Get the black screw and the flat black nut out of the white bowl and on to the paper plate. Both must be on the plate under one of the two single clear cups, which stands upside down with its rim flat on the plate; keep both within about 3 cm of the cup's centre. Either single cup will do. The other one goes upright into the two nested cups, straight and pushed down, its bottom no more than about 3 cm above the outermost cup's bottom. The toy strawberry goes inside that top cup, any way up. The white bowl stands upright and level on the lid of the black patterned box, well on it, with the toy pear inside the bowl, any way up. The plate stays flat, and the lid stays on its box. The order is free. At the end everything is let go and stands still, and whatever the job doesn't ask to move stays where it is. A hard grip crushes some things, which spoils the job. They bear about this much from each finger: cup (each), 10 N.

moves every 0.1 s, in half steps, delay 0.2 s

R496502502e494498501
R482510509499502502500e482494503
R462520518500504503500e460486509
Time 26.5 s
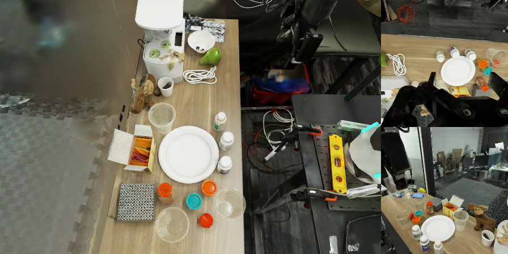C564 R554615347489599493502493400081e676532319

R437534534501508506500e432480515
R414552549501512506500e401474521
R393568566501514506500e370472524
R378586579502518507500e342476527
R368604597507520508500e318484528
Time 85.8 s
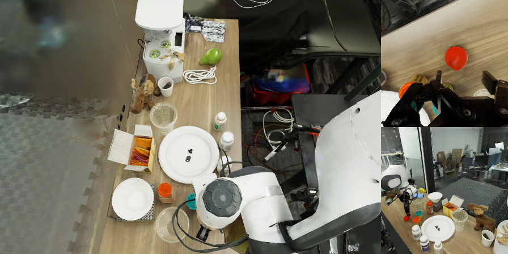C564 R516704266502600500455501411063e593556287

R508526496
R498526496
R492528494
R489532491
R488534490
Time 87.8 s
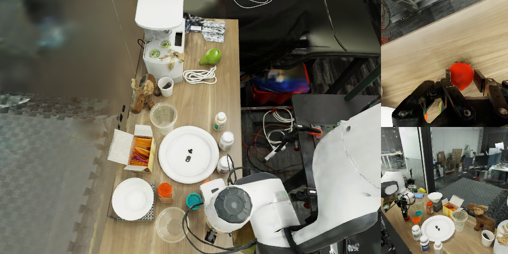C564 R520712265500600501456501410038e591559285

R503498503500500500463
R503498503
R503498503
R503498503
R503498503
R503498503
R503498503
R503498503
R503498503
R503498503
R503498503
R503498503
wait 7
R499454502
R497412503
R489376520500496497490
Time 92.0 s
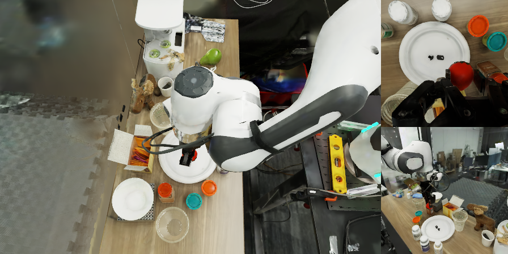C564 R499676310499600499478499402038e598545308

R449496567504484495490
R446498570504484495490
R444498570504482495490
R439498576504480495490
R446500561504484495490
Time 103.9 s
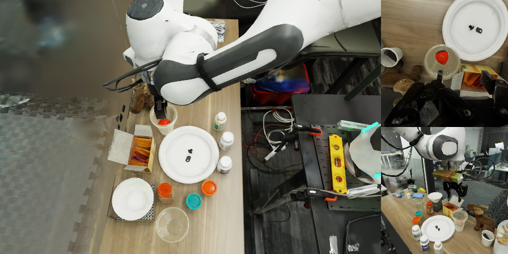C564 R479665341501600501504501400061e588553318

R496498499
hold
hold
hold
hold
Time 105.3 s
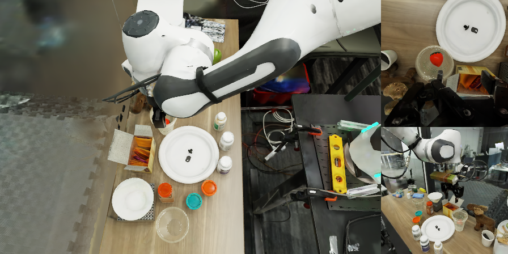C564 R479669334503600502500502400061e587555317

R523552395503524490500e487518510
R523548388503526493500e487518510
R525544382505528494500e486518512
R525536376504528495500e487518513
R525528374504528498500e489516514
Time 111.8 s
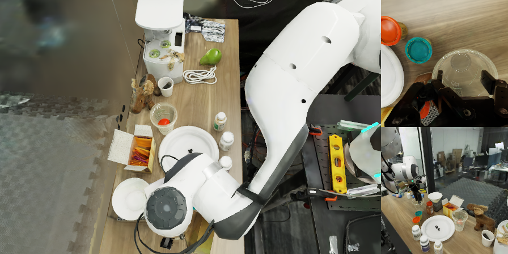C564 R489696262500600503472503404061e575573321

R490514490
R496512492
R501510496
R503510497
R504510498
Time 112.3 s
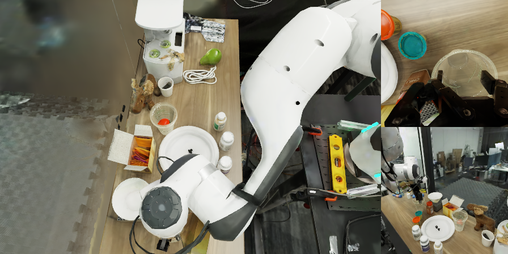C564 R487697261500600501474501403060e574576322

R504508498
R506468499498492499500
R506430499498484499500
R530404491503488512500
R557388492510496526500
R590388490516502541500
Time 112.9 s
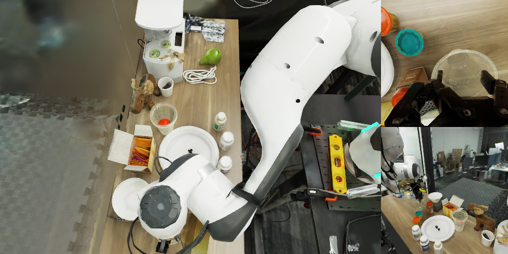C564 R486693259499600498478498402060e575574322

R616394493520506549500
R631416500521508553500
R631434510522510556500
R623464516521510558500
R614482517518510558500
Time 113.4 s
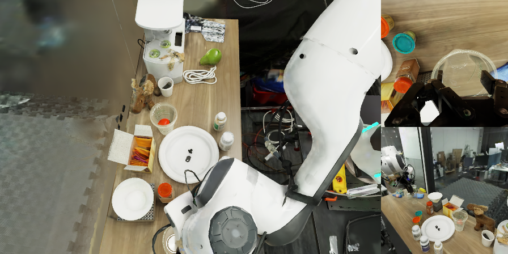C564 R495678249473596502482497402060e585558319

R604504514513508557500
R593518508512508556500
R567510515509508543500
R553520514507508539500
R540524514506506538500
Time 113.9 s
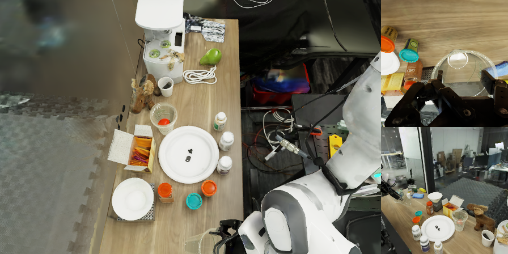C564 R514682246443582510483501401060e595547307

R532526518505506532500
R523536519502506522500
R512536520502506514500
R502534522501506508500
R498528522499506507500
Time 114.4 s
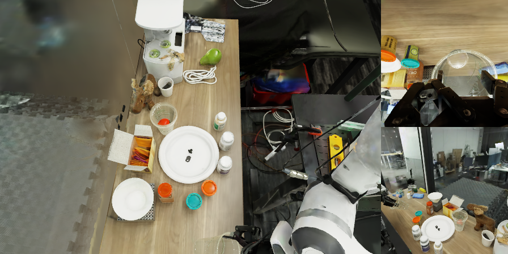C564 R521689244430570513483501402060e594549300

R495518516499506507500
R493512512499506507500
R493510512499504507500
R493508512498504506500
R493510512498504506500
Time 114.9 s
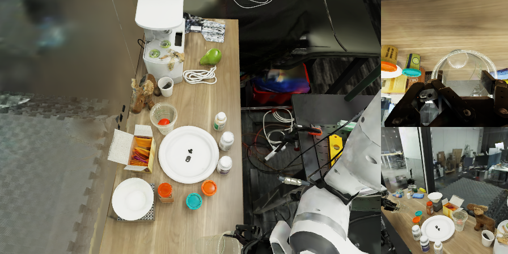C564 R522695245429569514482502402060e590554299

R493510512499506504500
R493506512501506506500
R493500512499506507500e497504500
R493494512499504507500e499500502
R496492512498504506500
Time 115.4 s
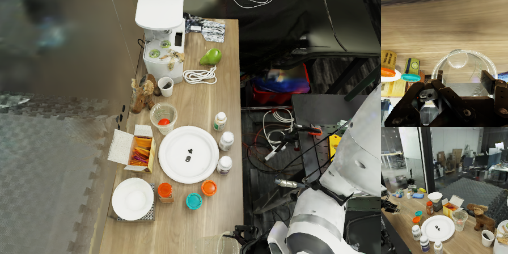C564 R522699245429570514482501402060e588556298

R497492513499504504500
R497490513499506504500
R498492512
R500492510
R502494507
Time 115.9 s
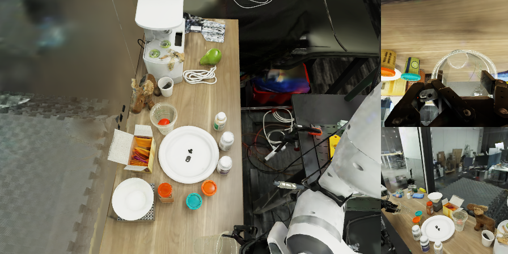C564 R521699246428568515481501402060e588557298

R505496507
R505496507
R505496504
R503496503
R502494501
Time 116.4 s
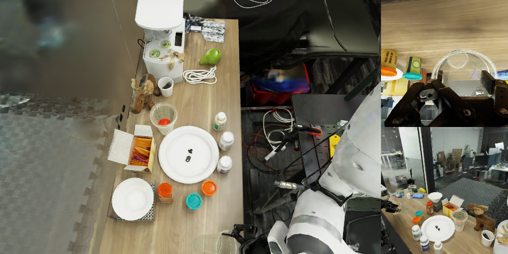C564 R521698246428568515480501402060e588556298

R500494503
R500494503
R500494503
R502496501
hold
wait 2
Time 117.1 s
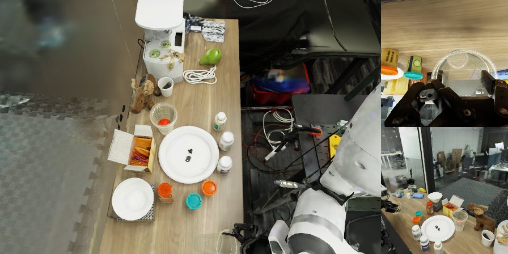C564 R521698247428567515480501402060e588556298

hold
R500502500498500499465
R500502500498500499465
R500502500498500499467
R500502500498500499475
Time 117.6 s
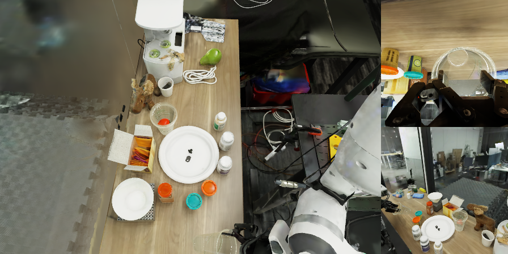C564 R521698247428567515480501402054e588556299

R500502500498500499484
R500500500500500500492
hold
hold
hold
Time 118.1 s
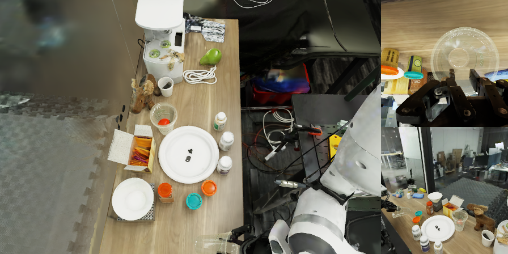C564 R521698247428567515480501402025e588556298

R528500494
R556502488
R581500483
R592496481
R570460487501500493500
R547424492498500483500e561434529
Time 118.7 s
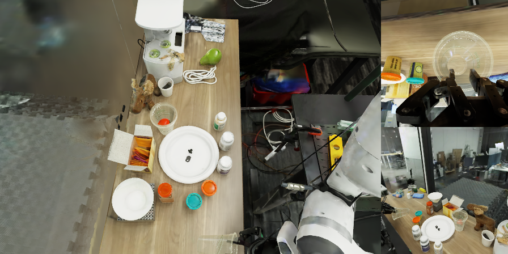C564 R529699245429569514480500402025e590554298

R507412503495500471540e564428554
R479414517494496459540
R461438530494496454540
R452460531493494451540
R450478521492494450537
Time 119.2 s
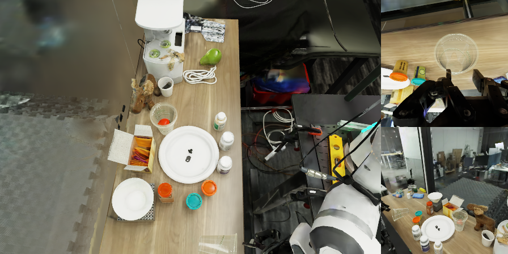C564 R536690244442581513478500402039e597547303

R448490510490494448530
R449498503487494449522
R451508497486492448514
R453518491485492445506
R456528491487492443500
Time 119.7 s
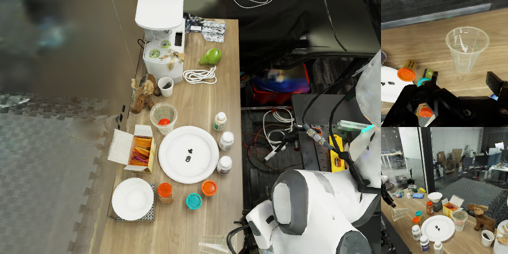C564 R528683251470595509477502403078e598544314

R459534487485494442500
R463536483484494441500
R465538480485494439500
R466540478483494438500
R468542477483496438500
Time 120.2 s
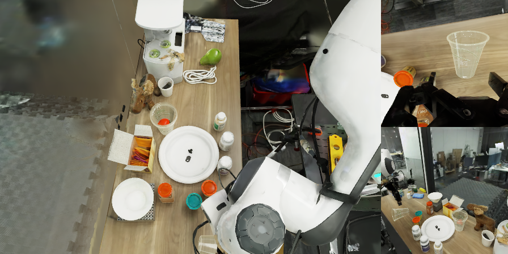C564 R521685253501600502478502402081e589554324

R469544475483496438500
R472546475483496438500
R473548473483496438500
R481544472486496453500
R483544476488496457500
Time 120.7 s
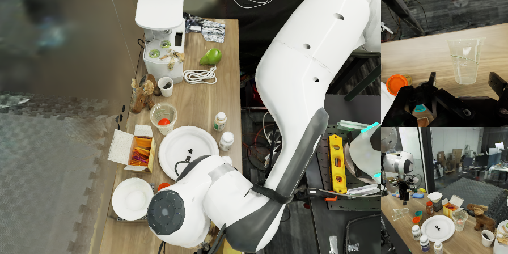C564 R516688253534594494479502402081e577572327

R488544480491496460500
R488540486493496461500
R489538488493496467500
R490540490492496468500
R493540492493496467500
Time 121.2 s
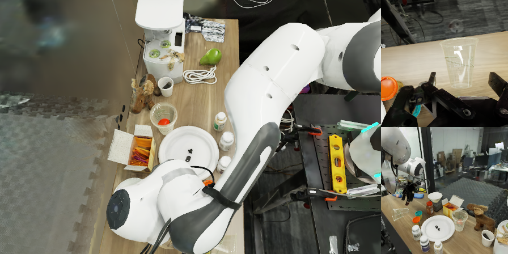C564 R513691250553584489479500402081e569589321

R495540493493496467500
R497540495496498473500
R499538494497498482500
R505534497500498487500
R509528502500498490500
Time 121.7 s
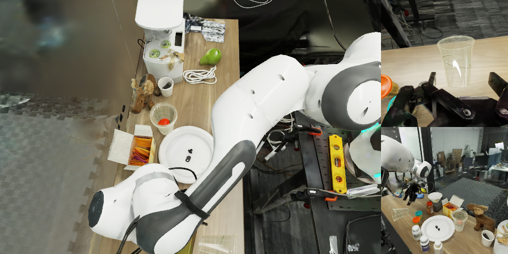C564 R510693249565575486480499402081e567602312

R512524504502496491500
R515522507502496491500
R511522506501498493500
R502516504
R495506506
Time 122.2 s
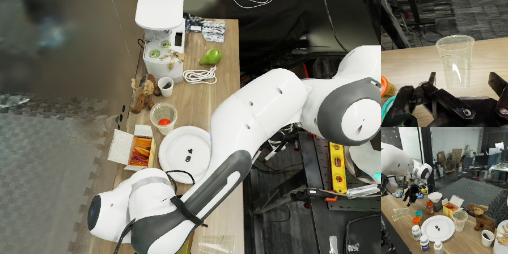C564 R512696248568572487481500402081e567608307

R492496507
R493492505
R496494502
R501496498
R504498498
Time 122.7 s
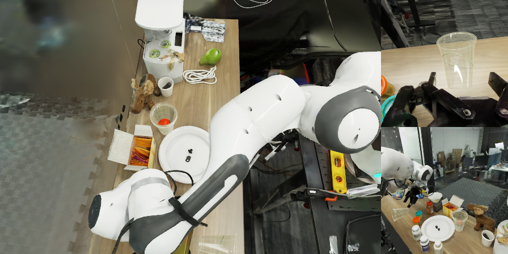C564 R511697249569571486480500402081e567611305

R504498498
hold
hold
hold
hold
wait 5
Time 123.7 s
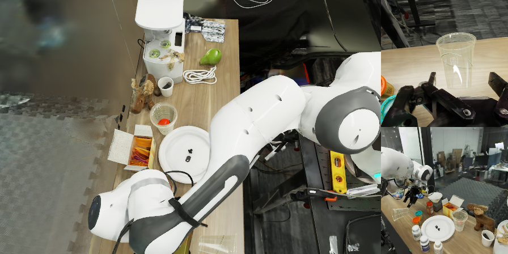C564 R511697249569571486481500402081e567611305

hold
hold
hold
hold
hold
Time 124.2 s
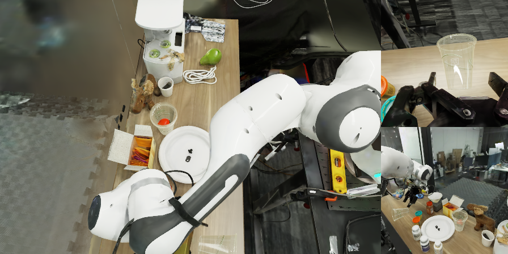C564 R512697249569571487481500402081e567610306

R498502496
R497502497
R511528493500496503500
R522548489503494503500
R528558487503492503500
R531558494503492503500
R528554497
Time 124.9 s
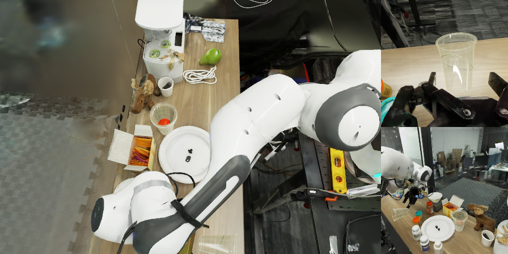C564 R513699248569572487482500402081e567610306

R524546502
R516536505
R509524508
R502514507
R499508504502500501483
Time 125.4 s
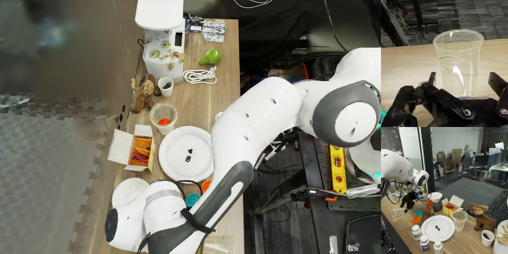C564 R518707246569572489485500401081e567610308

R496506505503500503483
R495506503503500503485
R496504502502500501494
hold
hold
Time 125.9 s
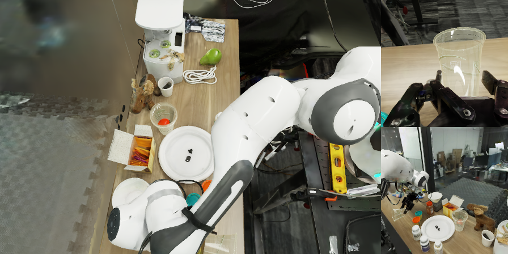C564 R519708247569572489484500401064e567610309

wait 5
R500506497
R501512498
R503518497e502504488
R504524495e500506487
R504522495
R505520494
R504524495
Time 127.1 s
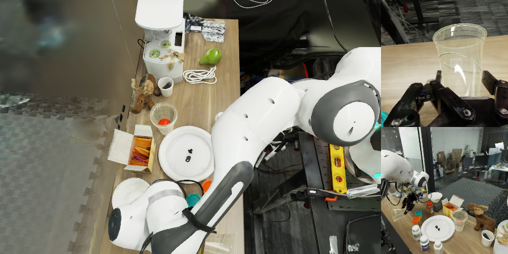C564 R519710247568572490484501401064e567610309

R504522495
R504522495
R504522495
R504522495
R504522495
R503520497
R503520497
R503520497
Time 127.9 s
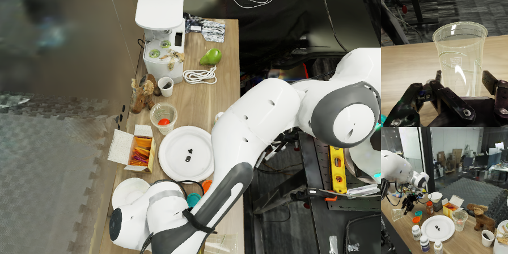C564 R519710247569572490483502401064e567610309

R503520497
R500476500
R500434503499498502500
R494390521507502511500
R492352539513506518500
R493342563522514528500
R499348584528518533500
R509372597534520535500
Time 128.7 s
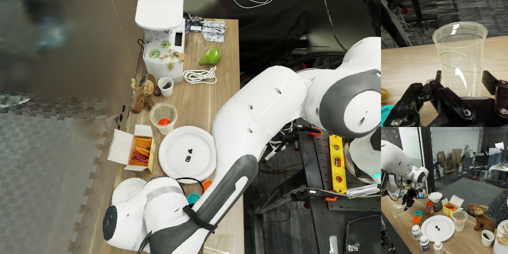C564 R515699248564576490481503402064e568601312

R515394602538520536500
R518418602541520538500
R516432598541520541500
R513444595540520543500
R509452597540520543500
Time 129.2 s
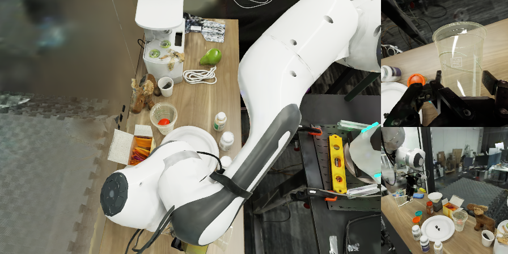C564 R510678261544590497465514407064e575574323

R505460599540520543500
R502464599540522543500
R501470598539522541500
R499472597537522543500
R498476596537522543500
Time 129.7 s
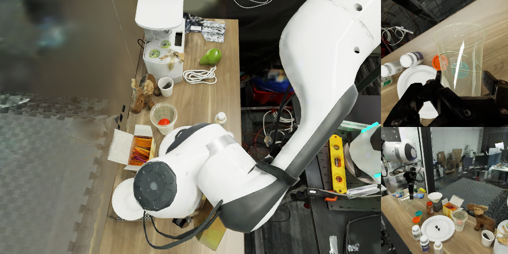C564 R507672276521597513448523418064e586557325

R497478593537520543500
R496484589537520543500
R494488585537520543500
R492496581537522543500
R491502578537522543500
